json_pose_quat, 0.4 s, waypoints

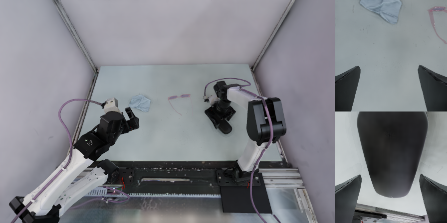R 292 -268 34, -2 -1 -100, 56 -83 0, 85. L 221 218 186, 84 -6 -54, 13 -95 30, 85. Camera -122 12 854, 51 3 -86, 1 -100 -3
{"right": {"position": [0.292, -0.268, 0.034], "rotation": [0.001, 0.956, 0.295, -0.009], "gripper": 0.085}, "left": {"position": [0.221, 0.218, 0.186], "rotation": [0.103, 0.869, 0.127, 0.466], "gripper": 0.085}}

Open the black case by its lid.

{"right": {"position": [0.293, -0.268, 0.034], "rotation": [0.001, 0.956, 0.295, -0.007], "gripper": 0.045}, "left": {"position": [0.225, 0.211, 0.182], "rotation": [0.118, 0.880, 0.125, 0.443]}}
